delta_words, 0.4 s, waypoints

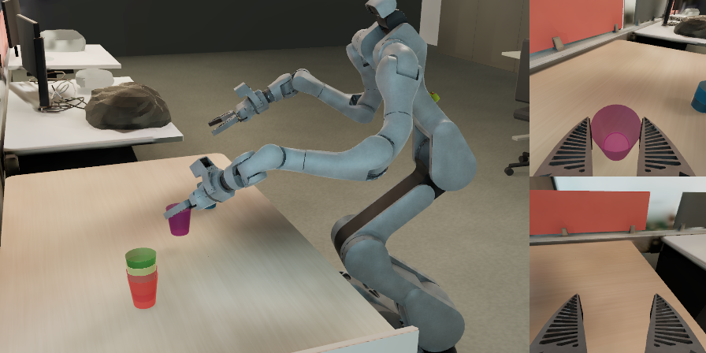R -204 673 2402, -87 47 -17, -19 0 98, 119. L -259 748 1753, -65 58 49, 60 0 80, 84. Base. Camera 865, 0 34 94, 100 0 0

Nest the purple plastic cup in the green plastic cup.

R right 0 tipaway 0 L left 4 up 89 near 7 ccw 1 close 10 B500500500
